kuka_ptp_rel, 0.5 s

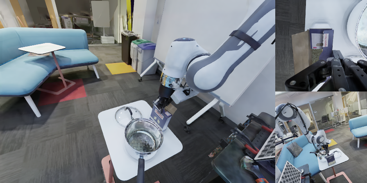R joints 23 36 7 -123 -8 158 33, 481 287 140, 0 1 -100, -4 100 1, 0. Camera 222 643 537, 66 -49 -57, -53 -84 11

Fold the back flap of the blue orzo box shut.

PTP_REL {A1 0.21, A2 -3.30, A3 0.73, A4 -0.04, A5 1.13, A6 -3.53, A7 0.07}
GRIP(0.5)
